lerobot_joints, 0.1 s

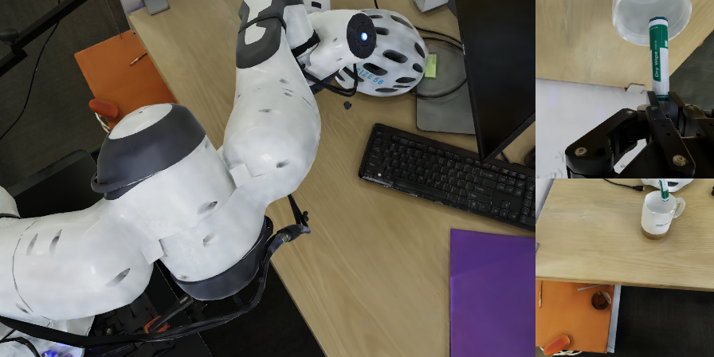R joints -37 58 53 -104 0 139 -99, 609 246 213, -12 67 -73, -99 -16 1, 16. Camera 235 -329 1167, 21 30 -93, 82 -57 0
{"j1.pos": -37.3, "j2.pos": 58.2, "j3.pos": 53.3, "j4.pos": -104.2, "j5.pos": -0.1, "j6.pos": 139.5, "j7.pos": -98.9, "grip.pos": 18}

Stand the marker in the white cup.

{"j1.pos": -34.5, "j2.pos": 61.7, "j3.pos": 50.2, "j4.pos": -102.2, "j5.pos": -1.3, "j6.pos": 142.5, "j7.pos": -100.3, "grip.pos": 0}
